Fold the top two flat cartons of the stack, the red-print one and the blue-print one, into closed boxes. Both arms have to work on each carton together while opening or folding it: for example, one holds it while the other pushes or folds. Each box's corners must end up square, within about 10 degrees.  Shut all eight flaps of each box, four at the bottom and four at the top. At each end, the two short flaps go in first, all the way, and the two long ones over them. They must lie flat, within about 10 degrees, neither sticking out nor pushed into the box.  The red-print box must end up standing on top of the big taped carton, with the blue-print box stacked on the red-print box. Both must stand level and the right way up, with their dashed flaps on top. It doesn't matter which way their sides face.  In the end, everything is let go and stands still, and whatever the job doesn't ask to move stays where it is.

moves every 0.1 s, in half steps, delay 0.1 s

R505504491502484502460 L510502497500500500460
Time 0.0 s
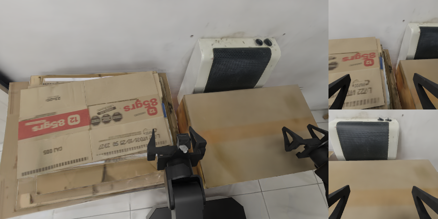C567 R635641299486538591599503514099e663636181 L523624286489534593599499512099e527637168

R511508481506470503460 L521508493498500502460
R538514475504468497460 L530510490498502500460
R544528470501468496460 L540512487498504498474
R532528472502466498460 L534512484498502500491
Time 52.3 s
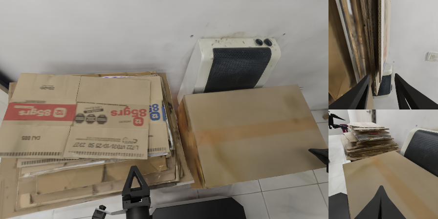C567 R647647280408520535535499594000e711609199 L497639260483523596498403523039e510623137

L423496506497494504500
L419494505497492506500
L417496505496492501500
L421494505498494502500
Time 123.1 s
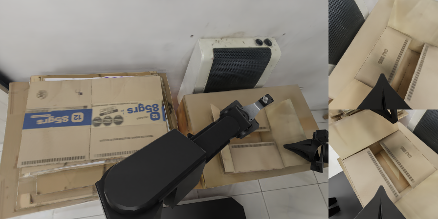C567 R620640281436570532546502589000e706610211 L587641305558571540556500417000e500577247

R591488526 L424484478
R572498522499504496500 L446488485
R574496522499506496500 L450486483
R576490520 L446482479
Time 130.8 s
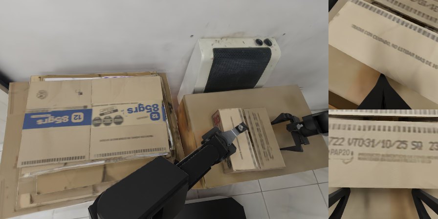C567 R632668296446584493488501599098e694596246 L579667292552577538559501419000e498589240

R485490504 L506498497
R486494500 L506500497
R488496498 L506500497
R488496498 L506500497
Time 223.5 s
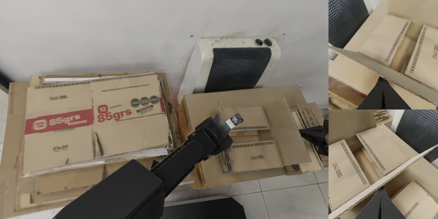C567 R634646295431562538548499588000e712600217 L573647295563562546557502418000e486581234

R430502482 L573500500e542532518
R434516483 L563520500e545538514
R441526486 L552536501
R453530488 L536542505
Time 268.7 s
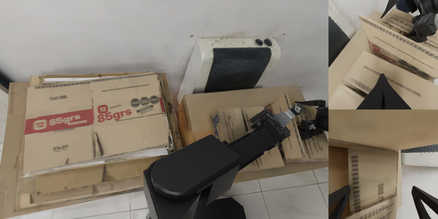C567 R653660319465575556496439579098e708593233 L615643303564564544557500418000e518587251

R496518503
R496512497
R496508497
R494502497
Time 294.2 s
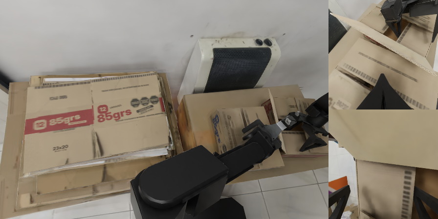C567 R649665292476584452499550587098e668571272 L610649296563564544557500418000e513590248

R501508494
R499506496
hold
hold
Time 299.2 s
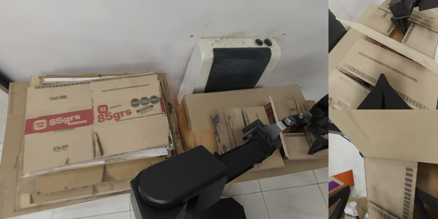C567 R651660288483582446497555584098e673569271 L610649296563564544557500418000e513590248

R498502498
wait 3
R498498500
R498496500
R498494500
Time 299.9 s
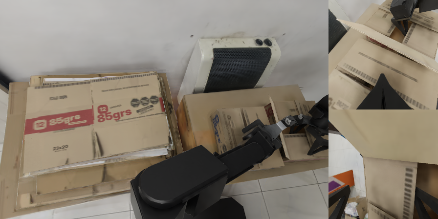C567 R651660287483582445497555583098e673570271 L610649296563564544557500418000e513590248

R500492502
R503494504
R505494509e504508497
R506496515e503510496
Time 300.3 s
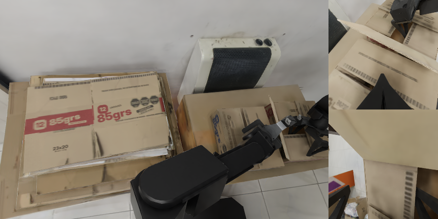C567 R650660286484582444496556583098e673570270 L610649296563564544557500418000e513590248

R500500516502506502500
R507502521506504499500
R500494532510502499500
R500480530518502500500
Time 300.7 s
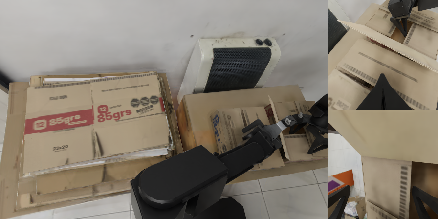C567 R651660289483583446497554584098e675570270 L610649296563564544557500418000e513590248

R509470523522502499500
R513452512521498507500
R526448520526500503500
R529460524524502515500
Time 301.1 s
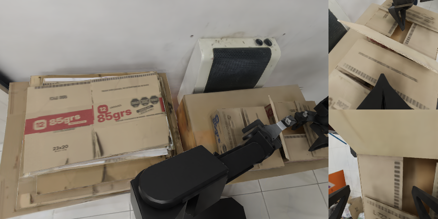C567 R652657292483589458498542590098e684566267 L610649296563564544557500418000e513590248

R539470523523498525500
R552482531521506527500
R564492523517508526500
R563492525519510527500
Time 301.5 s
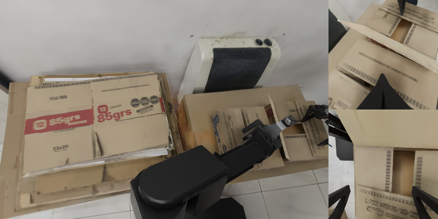C567 R658652296470591471489527596098e696565260 L610649296563564544557500418000e513590248

R559486530520510529500
R559484526519506525500e531474482
R548486519513504520500e519466492
R549490513511500508500
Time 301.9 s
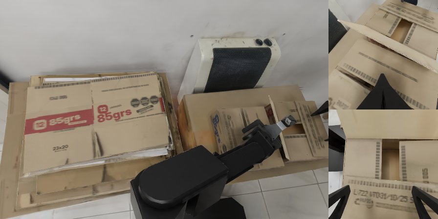C567 R667651301449585484489512599098e703567254 L610649296563564544557500418000e513590248

R530488514509504505500
R535490513508502503500
R535490513507502505500
R537490513506504503500
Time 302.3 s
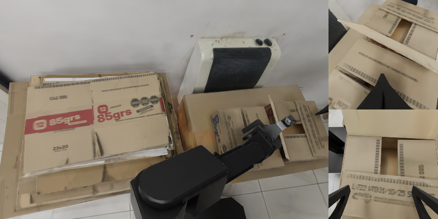C567 R670650302443581487488507599098e704565253 L610649296563564544557500418000e513590248

R540488516508506501500
R542488518508506501500
R541490514508504503500e504482501
R538492515508504501500
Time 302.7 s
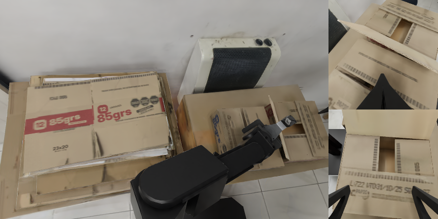C567 R673650303439579491488502599098e705564253 L610649296563564544557500418000e513590248

R533488512
R527488510
R523490509
R521490509
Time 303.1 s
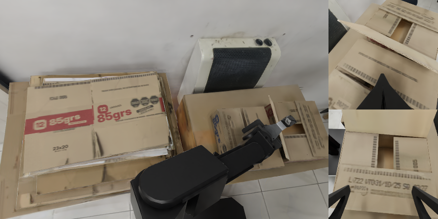C567 R674650304438578492488501599098e705563253 L610649296563564544557500418000e513590248

R519490509
R519490509
R517490508
R512496504
R504500501
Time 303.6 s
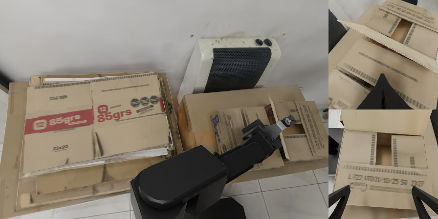C567 R677648305438578494490500599098e706562253 L610649296563564544557500418000e513590248

hold
hold
L523508493
L544516488503500496500
L563524478
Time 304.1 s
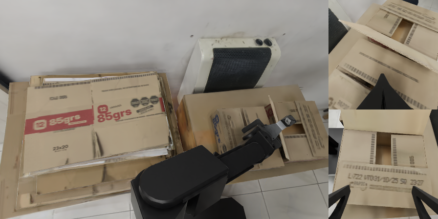C567 R677648305438579494490500600098e706562253 L611649297563563546558501419000e515590248

L571532465499504496500
R506492503499500504500 L564510476499502496500
R514484504499500508500 L553486493
R521482509499500508500 L554466501501500496500
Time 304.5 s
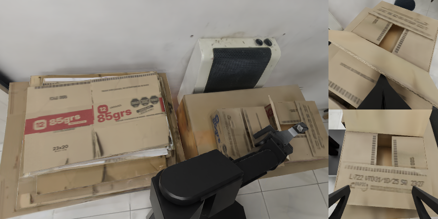C567 R677647305436577493489500599098e706562253 L623651293565561545557500418000e523594249

R521482511499502508500 L560458502
R513492510 L564470505504500497500
R499500506 L565482509
R491500505 L567492511503500496500
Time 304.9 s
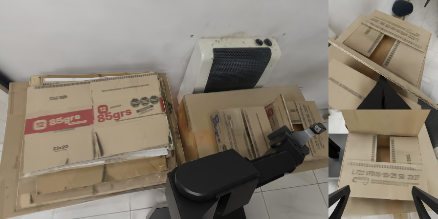C567 R681645306433574494491500600098e705560253 L633647292566560545557499418000e531594250

R489500505 L565496511
R489500505 L551512509
R489500505 L542520506
R492500503 L534532503
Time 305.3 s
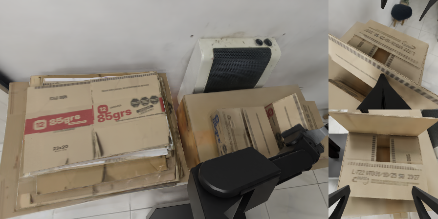C567 R682644306433574494491500600098e705560253 L645646294567558547557500418000e542595251

R492500503 L534538499
R492500503 L529540492
R492502503 L523538491
R494502501 L517538494497500504500
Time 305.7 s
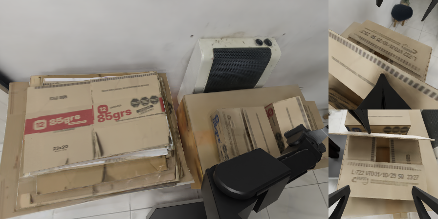C567 R681644306433574494491500600098e705560254 L650651295567558547558500418000e550596251

L513538496497500506500
L513526494
L511520493
L507518493
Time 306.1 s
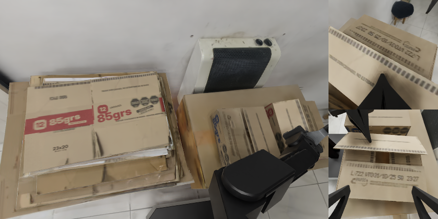C567 R680644306433574494490500600098e704560254 L652656296566559547558501418000e554597250

L507520491
L510520489498500502500
L510518489
L512516489
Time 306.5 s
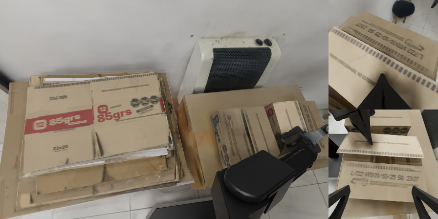C567 R680644306433574494490500600098e704560254 L652658296565560547558501419000e556597249

L510518489498502502500
L508520489
L508514489
L508510489
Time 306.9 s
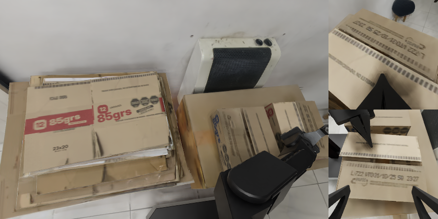C567 R680644306433574494490500600098e704560254 L653660296564561547558501418000e557597249

L508506489
L508506489
L508506489
L508506489
L507504491
L505502495
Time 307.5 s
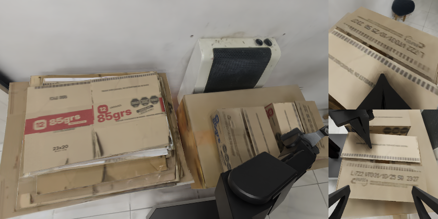C567 R680644306433574494490500600098e704560254 L654661295565561546558501418000e558598248

hold
hold
hold
L484474498498500502500
L470448496
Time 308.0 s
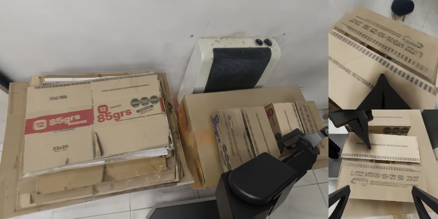C567 R680644306433574494490500600098e704560254 L654661294564562546558501418000e557598248

L480440495500504498500
R488502498500500498500 L456450512502502498500
R476504495501498496500 L438464514500500500500
R461500493500498500500 L418474507500498502500
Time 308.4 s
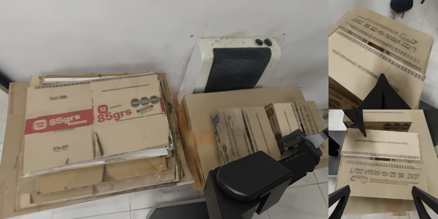C567 R680645306436576494490500600098e705560254 L649656291564564543556500417000e550597250

R471502490 L440478514
R476504487500500500500 L451470507502502500500
R476508487 L445466505500502500500
R470504484498498500500 L431462503
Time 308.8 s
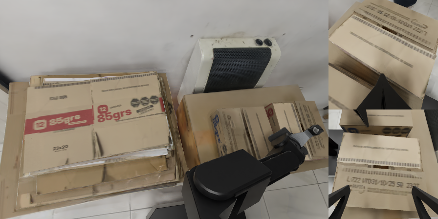C567 R674646306437578494489499599098e705561253 L636656292561566543557500418000e538596250

R485504488 L436476514500498500500
R481502489500500500500 L440476512500500502500
R475506489500500498500 L441468506500502502500
R468506484498498500500 L433460503
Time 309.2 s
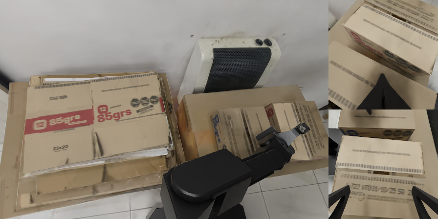C567 R669647305439579494489499599098e706562252 L624656291560568542557500418000e527594249

R482504487 L440472512
R479504489500500500500 L438476512500498502500
R471506490500500498500 L439470506
R464506485498498498500 L433460505500502500500
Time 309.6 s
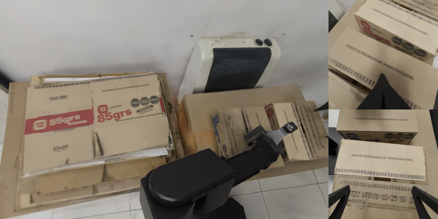C567 R665648304441581494489499599098e706563252 L612655291558570541557500418000e517592248

R477504489 L440472514
R461508487500498500500 L440482514502496502500
R444520484499500494500 L441488504500500500500
R422524477499496494500 L434492497500502500500
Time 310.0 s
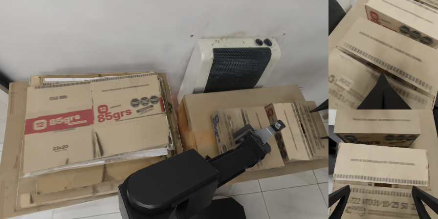C567 R661649303445584495490499599098e706565251 L601654291557572540557500418000e507588246

R436518483498494500500 L436494510
R431514485500494500500 L436496510499496504500
R433518487501498494500 L439496502
R422522479499496496500 L431498501499500504500
